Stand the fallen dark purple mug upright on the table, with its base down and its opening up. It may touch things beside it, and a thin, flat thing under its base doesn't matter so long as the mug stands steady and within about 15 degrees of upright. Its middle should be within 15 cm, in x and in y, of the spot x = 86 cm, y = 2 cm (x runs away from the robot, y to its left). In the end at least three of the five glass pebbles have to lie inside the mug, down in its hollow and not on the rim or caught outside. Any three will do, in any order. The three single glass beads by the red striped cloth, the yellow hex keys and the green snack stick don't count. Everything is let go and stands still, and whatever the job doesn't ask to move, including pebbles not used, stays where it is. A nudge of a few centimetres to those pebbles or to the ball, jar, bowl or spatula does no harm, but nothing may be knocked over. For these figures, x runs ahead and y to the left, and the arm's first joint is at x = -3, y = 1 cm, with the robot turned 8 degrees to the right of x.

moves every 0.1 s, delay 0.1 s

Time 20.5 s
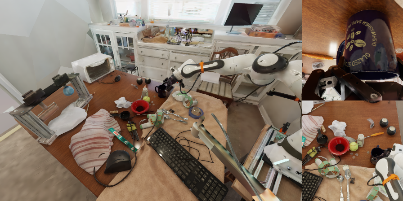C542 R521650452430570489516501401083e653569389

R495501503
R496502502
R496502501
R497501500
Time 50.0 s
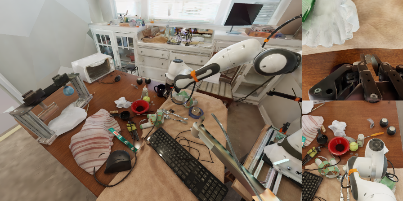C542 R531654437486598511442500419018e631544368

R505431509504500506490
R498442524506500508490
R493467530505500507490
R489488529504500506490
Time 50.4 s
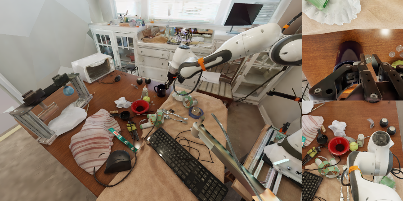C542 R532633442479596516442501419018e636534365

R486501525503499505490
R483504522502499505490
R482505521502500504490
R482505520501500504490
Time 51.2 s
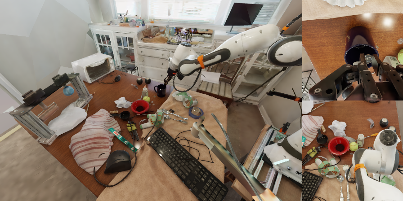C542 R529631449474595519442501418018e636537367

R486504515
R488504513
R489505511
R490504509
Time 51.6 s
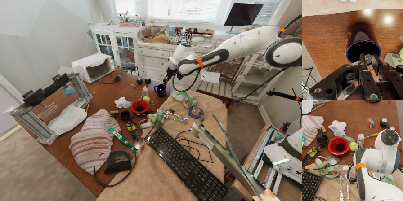C542 R528631451473594520442501418018e636538368

R490504509
R490504508
R491503508
R492501507
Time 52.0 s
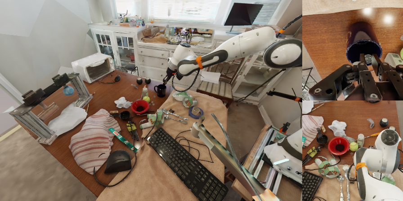C542 R527633452473594519442500418018e635540369

R494498505
R497496504
R500496502
R503498500
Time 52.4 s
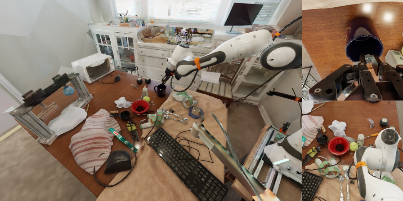C542 R525633453471594520442500418018e634542369

R504499499
R504500499
R504500499
R503500499
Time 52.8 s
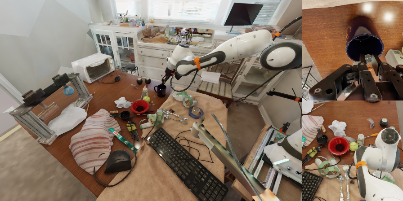C542 R525633453472594520442500418018e634542369

R503499499
R502499499
R502499499
R502499499
R502499499
R502499499
R502499499
R502499499
R502499499
R502500499
R502500499
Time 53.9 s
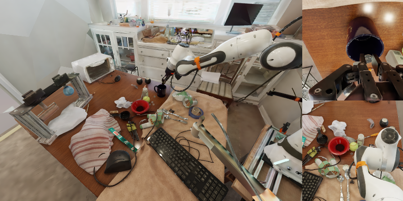C542 R525632453472594520443501418017e634542369

R502501499
hold
hold
hold
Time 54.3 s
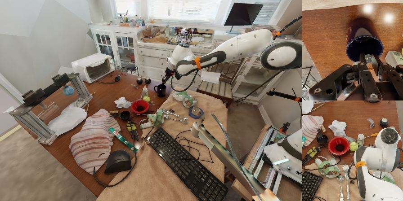C542 R526633453472594520443501418017e634542369

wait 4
R495514503
R490528506
R489531507
R483540510
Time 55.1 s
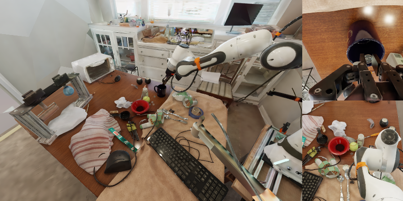C542 R527637453474594519442501418017e634543370

R478544514
R477538515
R478529514501500503490
R480520513502500503490
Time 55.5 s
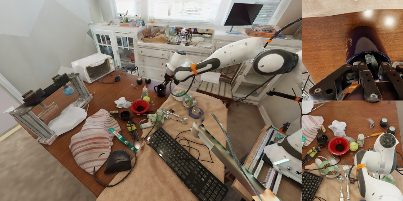C542 R525647454474595519442500418017e631550371

R484511512502500503514
R486506510502499502508
R488504509502499502508
R489504508
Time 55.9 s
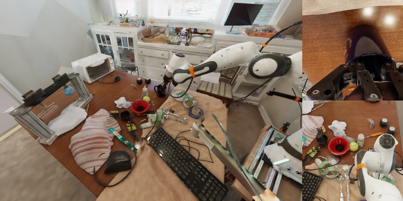C542 R523649455473594519442500419025e630554372

R490505507
R490506507
R491505507
R492501507
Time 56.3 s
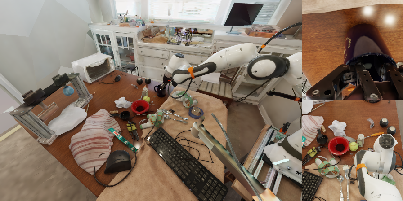C542 R522651455473594519442500419025e629556372

R495498506
R498497504
R506473498500500500500
R514451492499500499500
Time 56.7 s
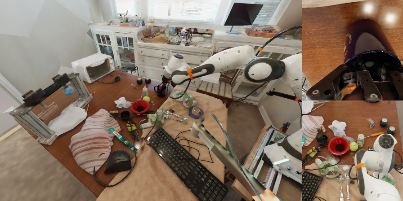C542 R520650457472594520443500418025e629557372

R513439477498500497506
R513435462496500496506
R504456449495500495500
R496478443495501495500
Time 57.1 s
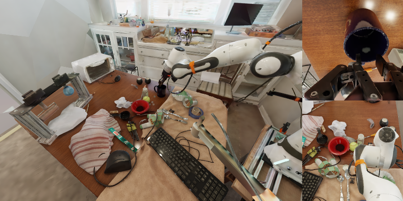C542 R519634453472594521444502417031e629550369

R490497442495501496500
R494505454496502497500
R494507458496502497500
R493505461497503496500
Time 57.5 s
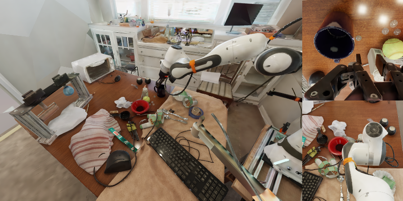C542 R513633441473595518445500416031e627545365

R489504460498503496500
R492502466498503497500
R491511469498502497500
R492520472498502496500
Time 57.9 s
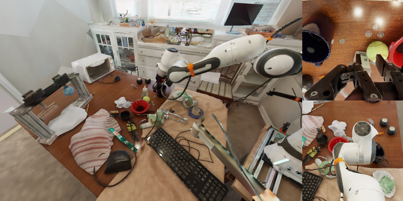C542 R506635429474595516445499416031e624546362

R491527472498503496500
R494536480499503496500
R497542489499503497500
R500544497499503498500
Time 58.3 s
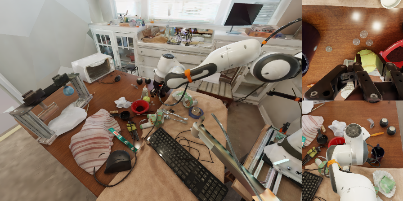C542 R503645422478596515446500416031e620550360

R501535502499503499500
R500530504
R499524503
R499520501
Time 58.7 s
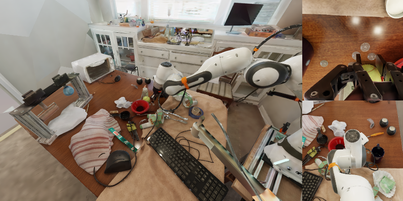C542 R504657422480597514445500416031e618557361

R499517500
R499514500
R499511501
R499509501
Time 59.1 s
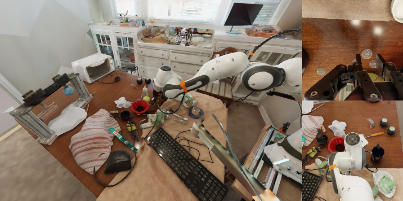C542 R504663422480597514445500416031e617561361

R499508501
R500507500
R500507500
R500505500
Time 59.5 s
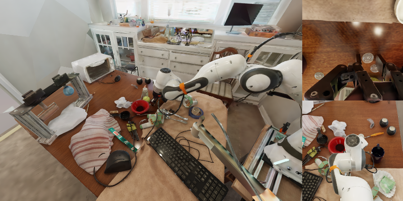C542 R504666422480597514445500416031e617563361

R500502501
hold
R501502500
R502502500
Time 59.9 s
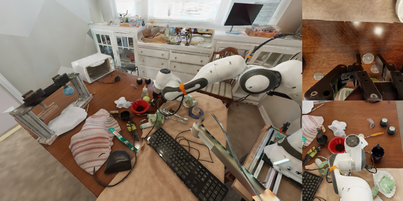C542 R503666422479597514445500416031e616564361

R502502499
R502502499
R502502499
R502502499
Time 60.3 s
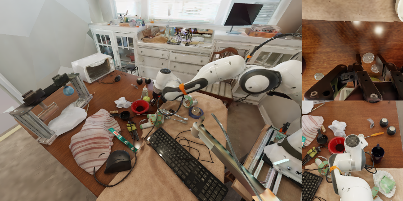C542 R503666422479597515444500417031e616564361

R502502499
R502502498
R503502498
R503502498
R503502498
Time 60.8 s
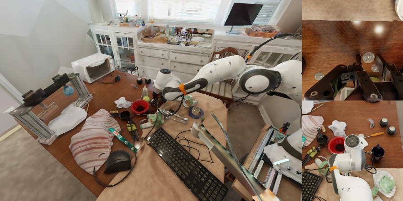C542 R503666423479597515443500418031e616564361

R503502498499499499468
R503502498499499499468
R503502497499499499472
R503500497499499499480
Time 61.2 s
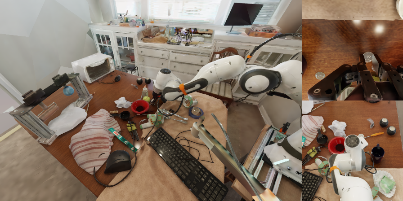C542 R503665423479597515443500418020e616564361

R503500497499499499480
R503500497499499499480
R503500497
R503500497
R503500497
R503500497
R503500497
R503500497
R503500498
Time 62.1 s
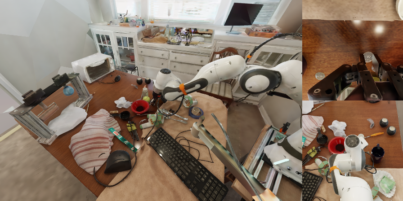C542 R503665423479597515444501417020e616563361

R503500498
R502500499
hold
hold
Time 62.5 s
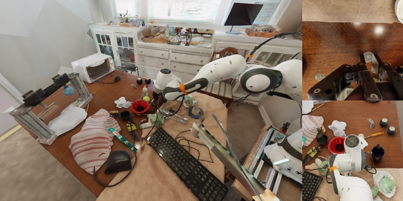C542 R504665422479597515444501417020e617563361

hold
R501493501
R502486502
R502473503
R502460505500499501490
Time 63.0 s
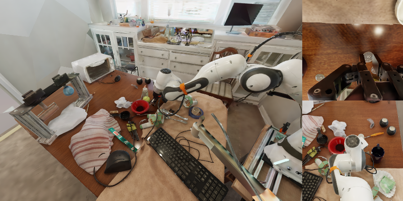C542 R505665422480597514444500417020e617561362

R501440507501498502490
R502426508501497502490
R509422515501496503490
R515424521501496503490
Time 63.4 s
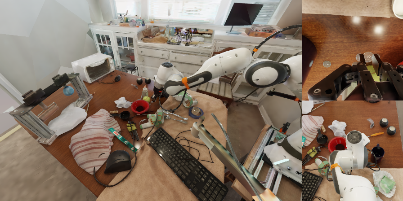C542 R505653424479597514446501416020e620555362

R522443529501495504490
R526460533501495504490
R525474532500495504490
R522480533501496505490
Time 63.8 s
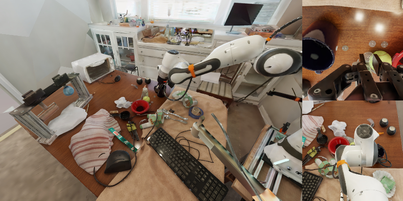C542 R513639433477596515451502413020e627545365

R518481533501496507490
R515480532501496507490
R508480523501497506490
R505480521501498506490
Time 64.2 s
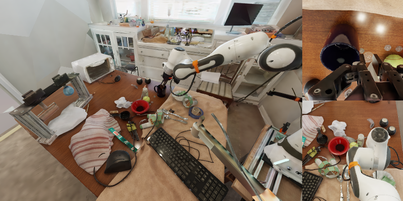C542 R522638443475596514455501411020e632543369

R502480518501498506490
R501480518502498506490
R501481518502499506490
R500481516501499506490
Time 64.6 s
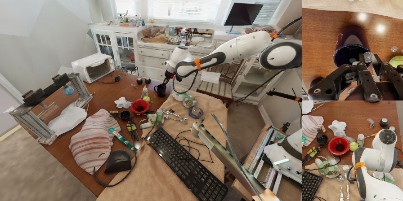C542 R526637448473595514458501409020e635543371

R498481514501500505490
R497481513501500505490
R497481513501500505490
R497481513501500505490
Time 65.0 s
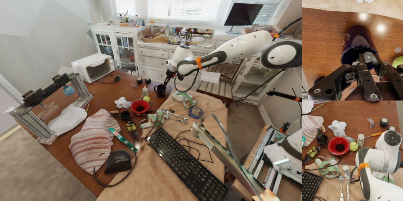C542 R528637450472595513460501409020e637543372

R497482513501500505490
R495482511501500505490
R493483509501501505490
R492483507501501505490
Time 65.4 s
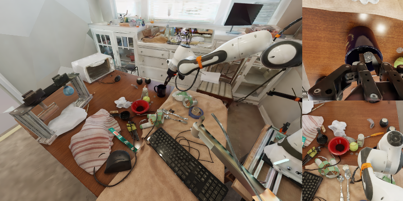C542 R529636452471595513460501408020e638543372

R491483507501501505490
R491483507501501505490
R492483507501501505490
R494486507501501504490
R496490505
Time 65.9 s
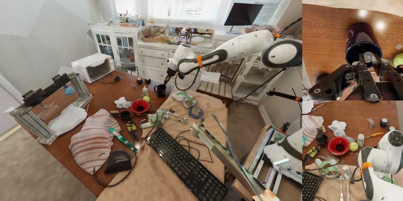C542 R528634452469594513460500408020e638542372

R497495503
R498499502
R498501501
R498501501
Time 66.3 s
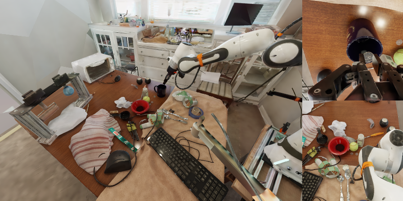C542 R527632453467593514460500409020e638542372

R498501501
R498501501
R498501501
R498501501
R499501501
R499502501
R499502500
R493516502
R488529504
R487532505
R485539508
R484541511
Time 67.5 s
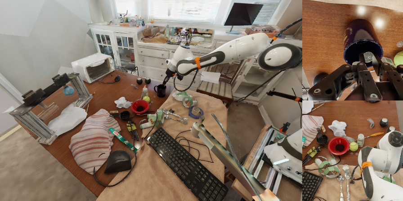C542 R524639453467594512460498408020e636548373

R486534512
R489525512503501499490
R492516511503501499490
R495507510503500499514
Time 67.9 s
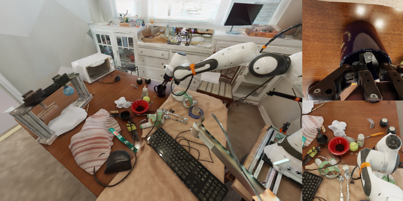C542 R521649454467594512460497409020e632556374

R498502509503500499506
R501500508503500498506
R502500506503500498505
R503500505502500498500
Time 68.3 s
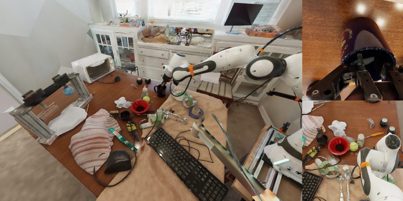C542 R520649455466593512460497408026e631558374

R503501504502500498500
R503501504502500498500
R503501503
R502501501
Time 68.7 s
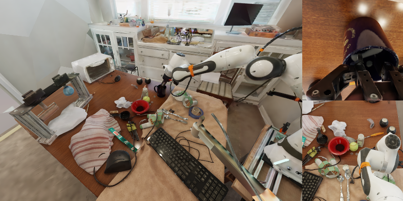C542 R520649456467593514460500408026e631559374

hold
hold
R506480495500499500500
R512460490500496501500
R514445480500493502506
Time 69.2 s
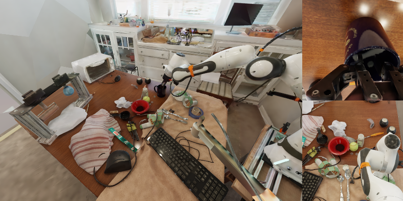C542 R520647457466593515461501408026e632556374

R517438468499489502506
R511458455499488501500
R504481446499489500500
R498501443499490500500
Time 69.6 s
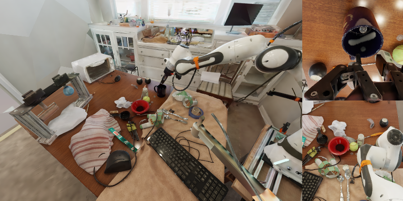C542 R520633450464592513468501405032e635547373

R491512444499490502500
R488515448500491502500
R488513453500491502500
R486518462501491502500
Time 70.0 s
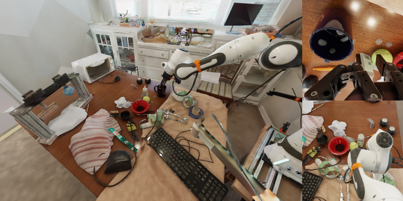C542 R515638436462592509475499403032e635544371

R483524470501491503500
R482527478501491504500
R480535487501491504500
R478538494501491504500
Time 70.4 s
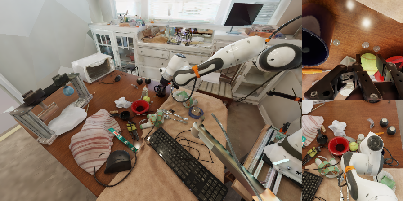C542 R511645429461592506481499402032e632546370

R476536499501492505500
R479525502501494505500
R479521503501496505500
R481516503501496504500
